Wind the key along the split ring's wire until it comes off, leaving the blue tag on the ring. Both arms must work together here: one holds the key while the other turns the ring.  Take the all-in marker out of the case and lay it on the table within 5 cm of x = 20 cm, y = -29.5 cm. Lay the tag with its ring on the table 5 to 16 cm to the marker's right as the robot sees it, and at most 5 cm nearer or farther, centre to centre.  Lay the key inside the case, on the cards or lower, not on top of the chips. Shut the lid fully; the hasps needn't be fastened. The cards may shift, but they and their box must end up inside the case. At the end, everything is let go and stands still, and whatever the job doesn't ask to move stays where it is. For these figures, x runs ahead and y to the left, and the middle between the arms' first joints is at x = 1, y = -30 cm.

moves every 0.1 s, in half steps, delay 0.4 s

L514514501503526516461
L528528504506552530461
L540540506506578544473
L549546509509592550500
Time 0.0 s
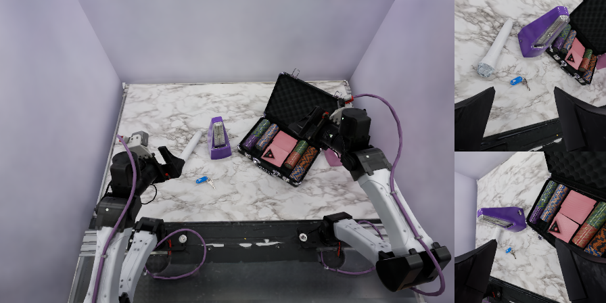C560 R560667369465544582576565498084 L454678341529547584588453496085

L552540507513600551500
L554534503519604551500
L556526501523608549500
L556518501523610547500
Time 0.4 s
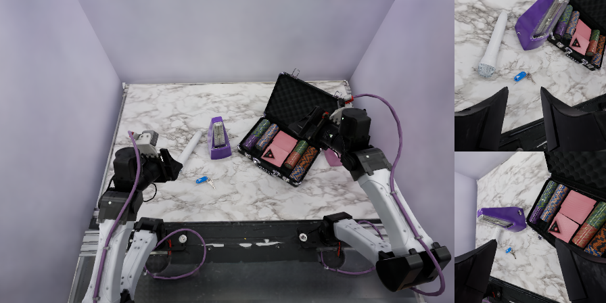C560 R560667369465544582576565498084 L457683342538553576591464479046

L554512501523608547500
L550514501523606545500
L550520497521606545500
L544522496519604545500
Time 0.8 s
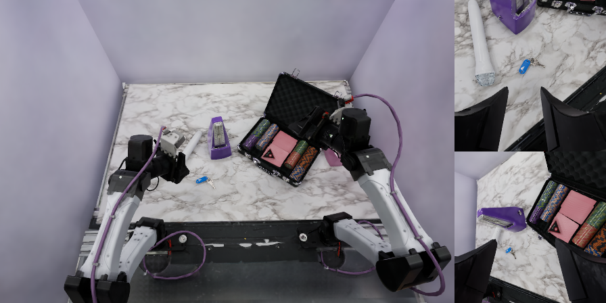C560 R560667369465544582576565498084 L463693344554565554579485440046

L540524498519602545500
L534528498517600547500
L528534498517600549500
L526534501515600551500
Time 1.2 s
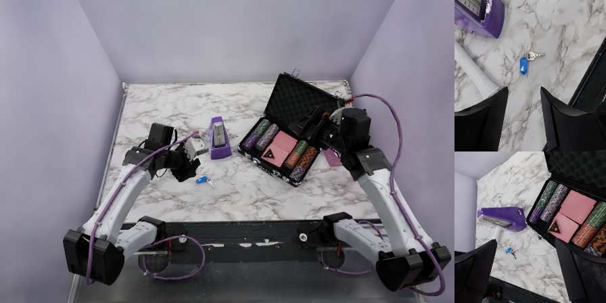C560 R560667369465544582576565498084 L471698346558577528541502409046

L522538501513598551500
L520540501513598551500
L514550501511598551500
L510558499511598553500
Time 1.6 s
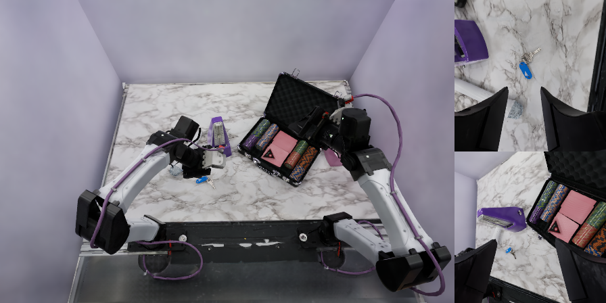C560 R560667369465544582576565498084 L478705347547588506493511401046

L500562500509584548500
L492562500508572540500
L486544501506552528500
L486534499503540520500
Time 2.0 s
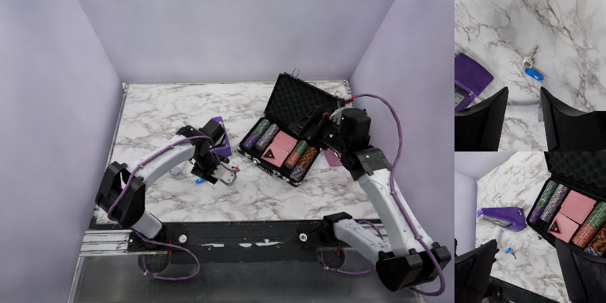C560 R560667369465544582576565498084 L484714348524597495446509416046

L488522495501526514500
L489512491499518510500
L491506488496512508500
L489504485494508508500
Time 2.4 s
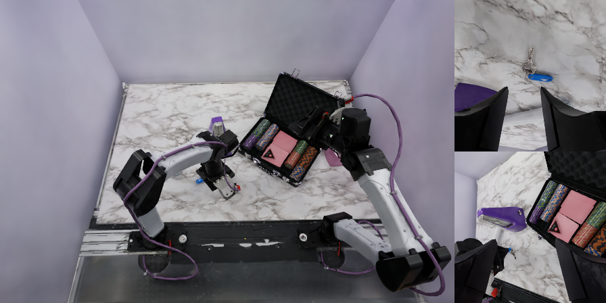C560 R560667369465544582576565498084 L485723349505600494422500438046

L489504483494508508500
L491504482494506506500
L491504482494506506500
L489504485494504506500
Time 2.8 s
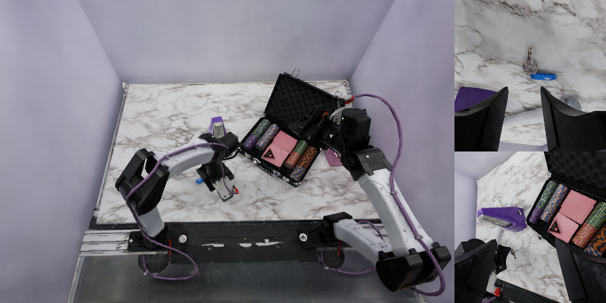C560 R560667369465544582576565498084 L485724350502600496418500443046

L489504489494502506500
L492502492
L496500494
L498498498
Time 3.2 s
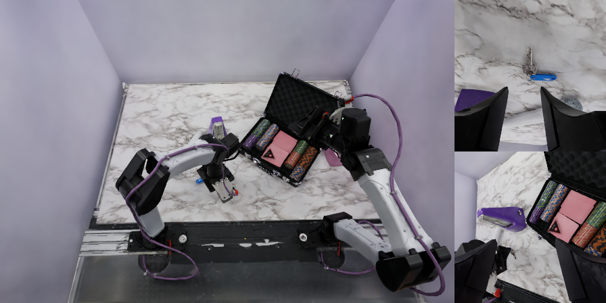C560 R560667369465544582576565498084 L485725349501600496416499445046

hold
hold
hold
hold
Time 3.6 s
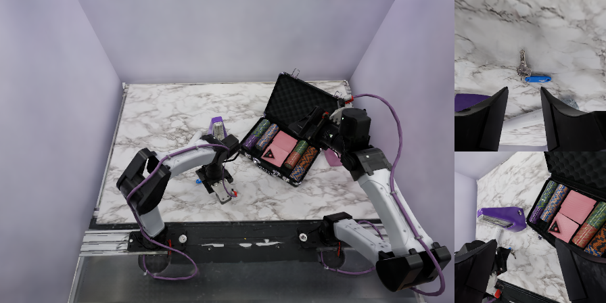C560 R560667369465544582576565498084 L484725348498600493416495446046

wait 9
L502504502
L504510500502498498500
L504514500
L504520500502496498500
L506522500
L508522500
L506526500
L504528500
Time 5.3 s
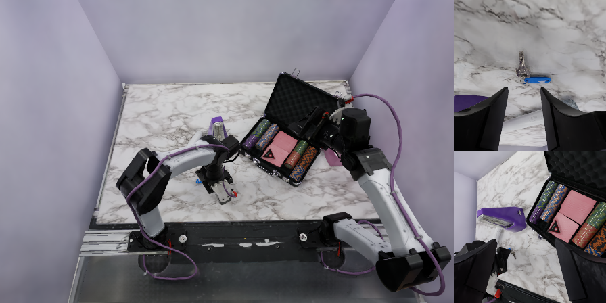C560 R560667369465544582576565498084 L484726347498600493416495446046

L502532500
L504532500
L504534500
L504528500
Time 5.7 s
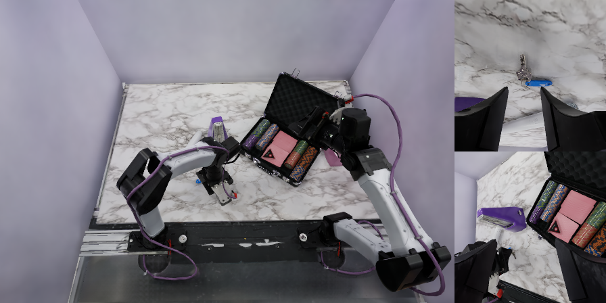C560 R560667369465544582576565498084 L484728347499600494416496446046

L502528500
L502528500
L502528500
L502530500
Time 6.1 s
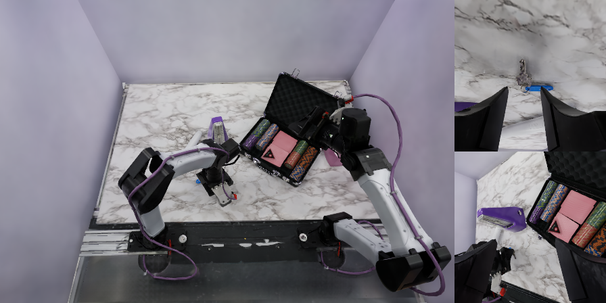C560 R560667369465544582576565498084 L484730347499600494416496446046

L502528500
L502530500
L502530498
L502530500
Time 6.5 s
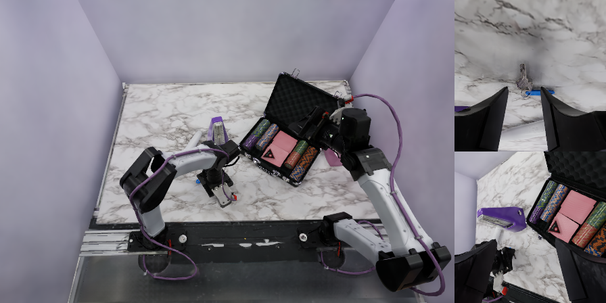C560 R560667369465544582576565498084 L484733347499600494416496446046

L502530498
L500500500500500500500
hold
hold
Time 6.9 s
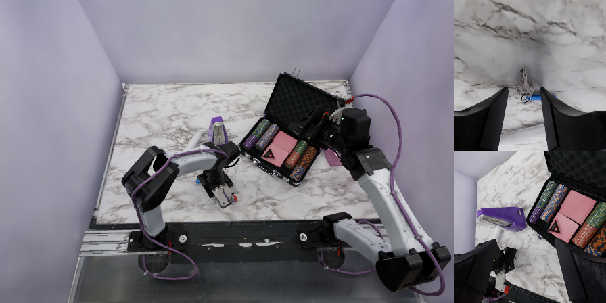C560 R560667369465544582576565498084 L484735347499600494416496446046

hold
L500502500500500500460
L500504500500500500460
L500504500500500500467
L500504500500500500476
L500504500500500500476
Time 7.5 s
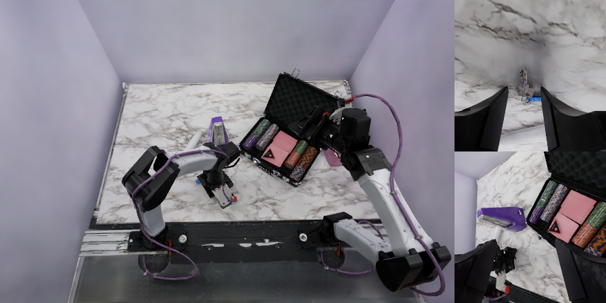C560 R560667369465544582576565498084 L484735347499600495416496446040

L500504500500500500476
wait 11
R481518481502480498460 L510462501511494489490
R460536462506460496460 L522422503521490479490
R443552445508442494460 L536402504538482462490
R430548438514430493475 L553392509551476447490
